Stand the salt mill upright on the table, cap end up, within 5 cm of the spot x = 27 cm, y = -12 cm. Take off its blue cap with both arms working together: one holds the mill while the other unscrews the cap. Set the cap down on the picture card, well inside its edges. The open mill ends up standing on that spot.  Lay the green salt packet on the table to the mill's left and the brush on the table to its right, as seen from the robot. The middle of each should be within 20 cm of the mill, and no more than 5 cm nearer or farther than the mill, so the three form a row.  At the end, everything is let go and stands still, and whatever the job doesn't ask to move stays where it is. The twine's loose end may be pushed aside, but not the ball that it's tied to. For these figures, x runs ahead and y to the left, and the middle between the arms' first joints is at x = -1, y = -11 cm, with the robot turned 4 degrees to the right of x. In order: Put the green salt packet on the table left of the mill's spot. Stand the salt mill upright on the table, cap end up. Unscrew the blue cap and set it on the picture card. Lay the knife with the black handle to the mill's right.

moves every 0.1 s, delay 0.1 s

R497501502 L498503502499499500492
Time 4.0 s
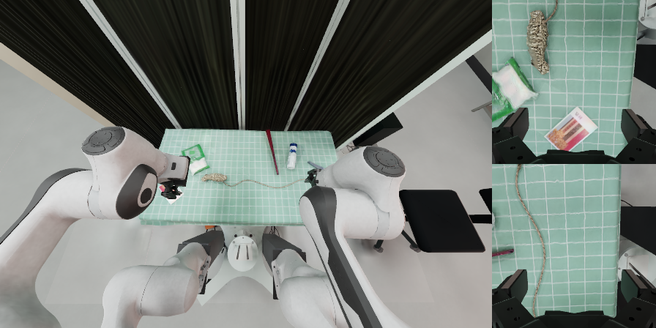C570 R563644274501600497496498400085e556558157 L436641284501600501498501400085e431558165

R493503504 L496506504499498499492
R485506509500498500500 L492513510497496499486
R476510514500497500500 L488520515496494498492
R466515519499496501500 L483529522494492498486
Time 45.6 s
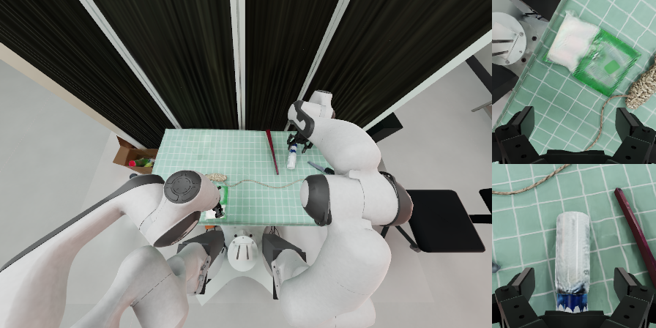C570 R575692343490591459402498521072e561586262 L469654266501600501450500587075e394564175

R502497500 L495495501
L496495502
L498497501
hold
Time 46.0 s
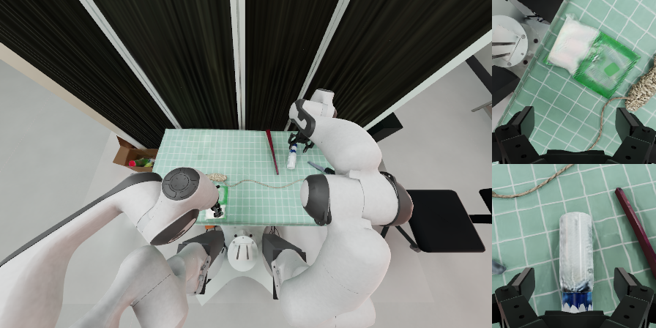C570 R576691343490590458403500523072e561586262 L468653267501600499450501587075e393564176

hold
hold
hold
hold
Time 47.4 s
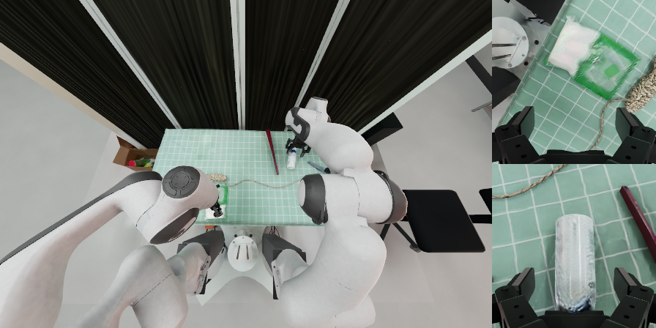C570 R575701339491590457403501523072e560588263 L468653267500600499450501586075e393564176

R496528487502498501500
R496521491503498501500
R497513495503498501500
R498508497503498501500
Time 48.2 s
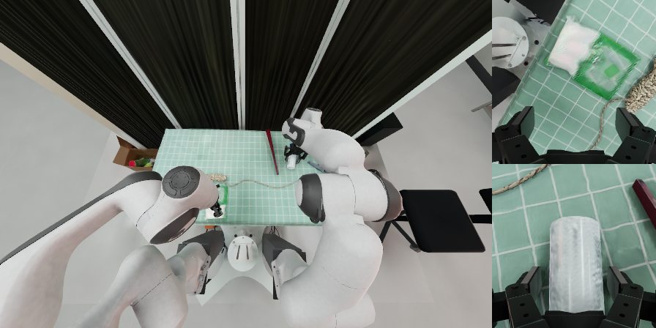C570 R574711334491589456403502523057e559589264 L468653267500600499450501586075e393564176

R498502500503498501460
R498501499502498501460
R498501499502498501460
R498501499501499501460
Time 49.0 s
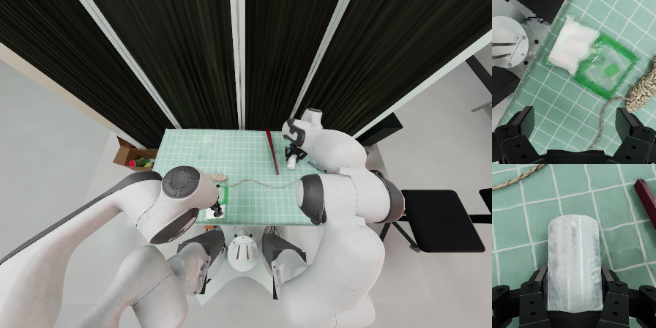C570 R574711335491590458402500521043e559588263 L468653267500600499450501586075e393564176

R499497499
R500492499
R500481499
R500469500
R501458500
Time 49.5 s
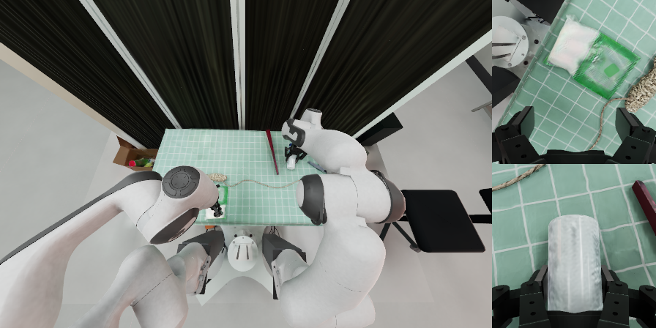C570 R573711334491590458402500521043e559587263 L468653267500600499450501586075e393564176

R502448499
R503450497
R504456495
R505468494
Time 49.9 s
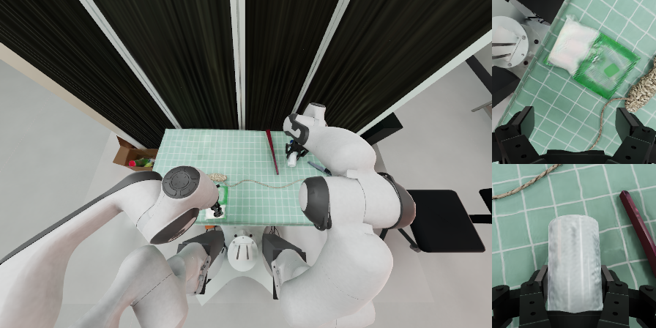C570 R572702336490591460402498521043e559583260 L468653267500600499450501586075e393564176

R506478493497500498490
R507484493497500498490
R507486494497500498490
R507486495497500498490
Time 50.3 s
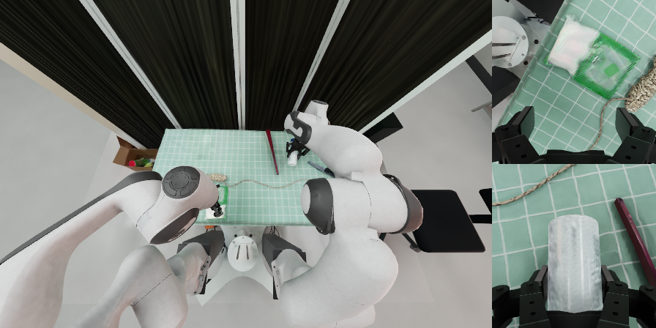C570 R572699336489591460402498521043e559581258 L468653267500600499450501587075e393564176

R507485496497500498490
R507486497498500498490
R506489499
R503493501
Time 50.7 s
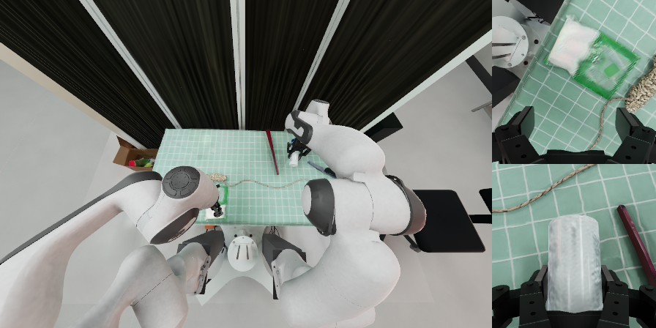C570 R573697334490591459402499520043e559580258 L468653267500600499450501587075e393564176

R501498501
R499502502
R499503502
R499503502
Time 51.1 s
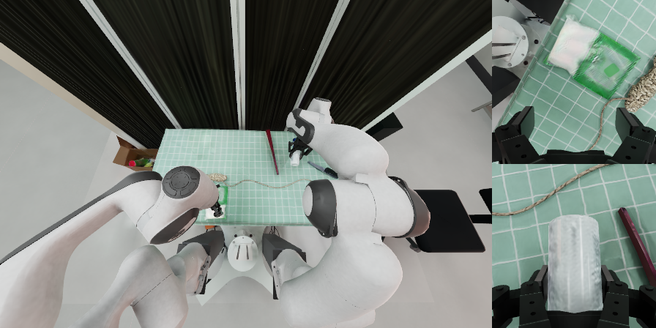C570 R574695334490590459402499521043e560579257 L468653267500600499450501587075e393564176

R499503502
R499503502
R500503502
R500503502
R501503502
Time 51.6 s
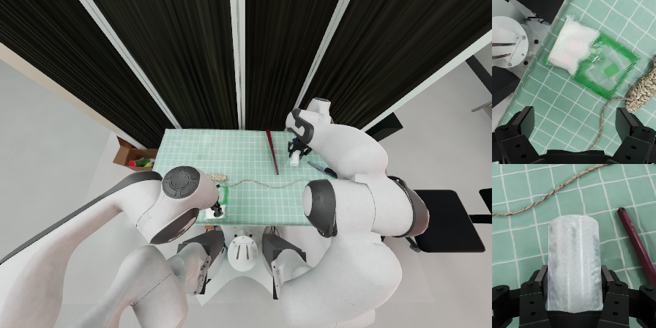C570 R573695334491590458402500521043e559580257 L468653267500600499450501587075e393564176

R501502501
hold
hold
hold
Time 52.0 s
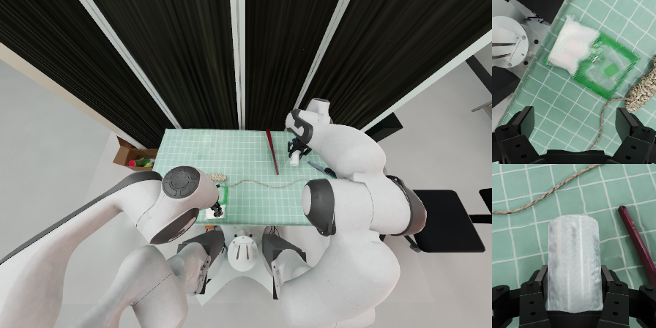C570 R573696334491590458402500521043e559580258 L468653267500600499450501586075e393564176

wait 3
R497498497501499501490
R494497495502497502490
R488495489506493506490
R482492483509490509490 Le488504509
R474489475513486513490 Le485506511
R466485469516485516490
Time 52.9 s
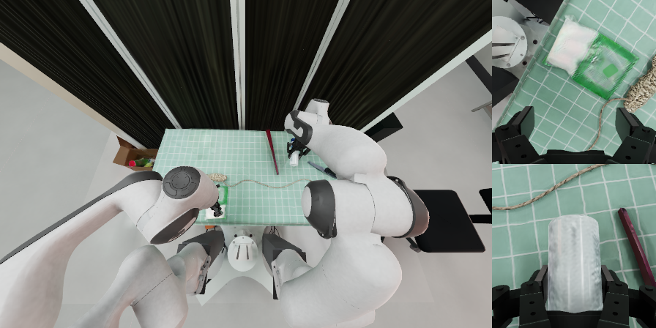C570 R572696334491591461401496514043e559578256 L468653267499600500450500586075e392564177

R462482464518483518490 L501499498
R461480461518483518490 L500497498
R461480459519483518490 L498497499e485507508
R463482459519483518490 L498498499e485507509
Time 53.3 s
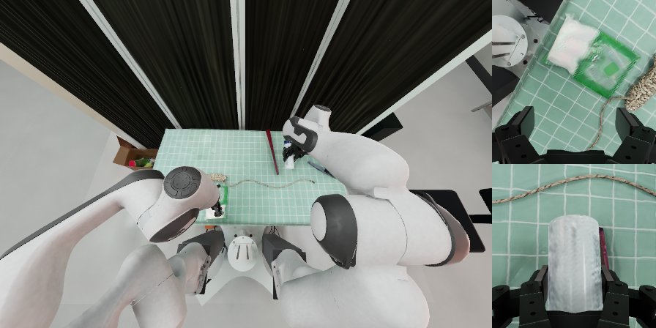C570 R562693328483594471402481495043e558569246 L468653267500600499450501586075e390565179

R465484459519483518490 L499498499
R466487460519483518490 L500498499
R467489461520483517490 L500498501
R468491461520483517490 L499499502e494502507
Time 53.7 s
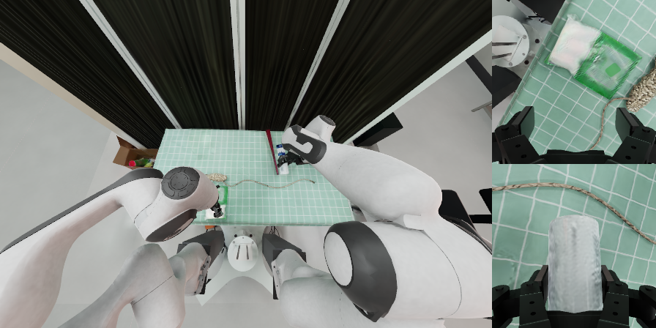C570 R551690319470594481410466474043e559561235 L468653266501600499450502587075e386567181

R469492462520483516490 L499500502e493502509
R470492462520483515490
R471492463520483515490
R472493464520483514490
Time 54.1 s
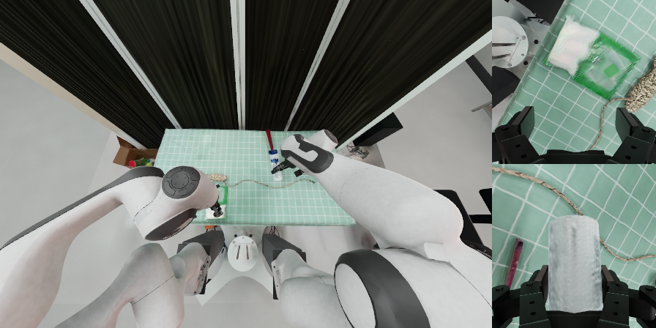C570 R541689310456589489424456452043e558556226 L468653267500600499450501586075e385568183

R473494465520484514490
R473495465520484514490
R474496465520484514490 Le493504506
R474497465519484513490 Le492504507
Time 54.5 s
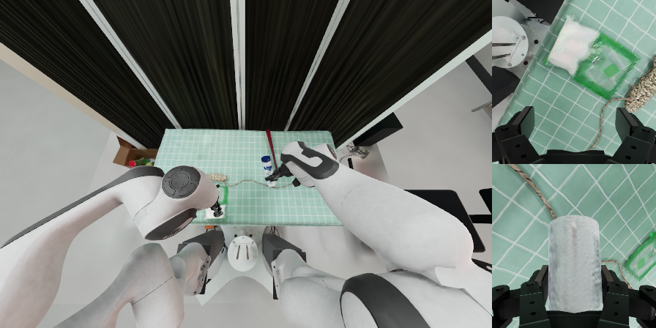C570 R531688302443582494442455432043e558554221 L468653267500600499450501586075e384568183

R473497464519484514490
R472496464518484514490
R471496464518484515490
R471497464518484515490
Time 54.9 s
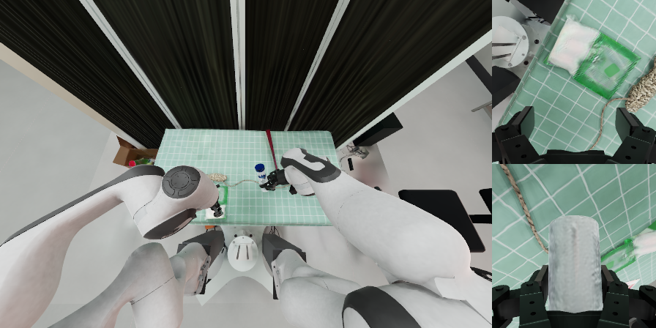C570 R522688293432573496463460416043e557553218 L468653267500600499450501586075e382569185

R471499464518484515490 L501500500
R470500465518484515490 L502500500
R470503465518484515490 L510501500e501496511
R469506466518484515490 L517502500e505492516
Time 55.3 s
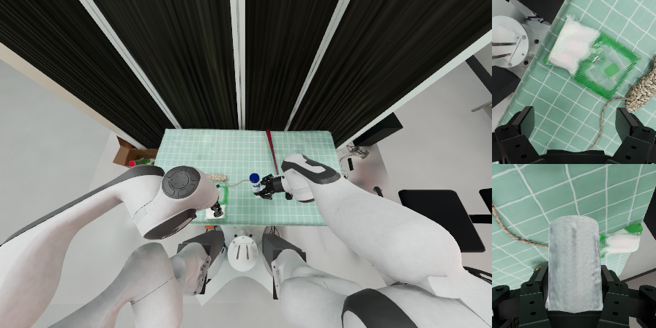C570 R513688285422562493485471406043e557553218 L468653267500600499450501586075e382569185

R469510466517484515490 L529504501
R469512467517484515490 L538506503
R470516469515486513490 L545508504
R471520470514488512490 L549510505
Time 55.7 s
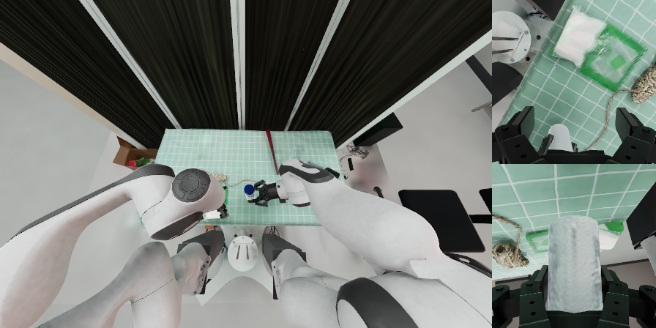C570 R503689276415551488506486401043e556555222 L475653266501600500450501587075e383567190

R480517478509492508490 L537508504
R484520481507495506490 L534511504
R486521485505497505490 L531512503
R489517490504498504490 L526510502
